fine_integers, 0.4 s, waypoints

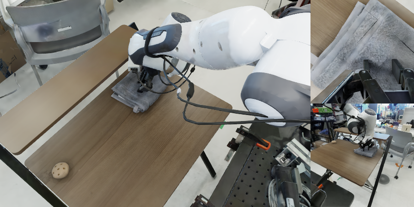R 766 -104 26, 32 23 -92, 62 -79 2, 40. Camera 330 372 812, 35 -46 -81, -79 -61 0
76615,-10444,2562,-28049,-9765,-5856,4019

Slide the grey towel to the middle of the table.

69570,-10926,281,-28239,-9751,-5280,4015
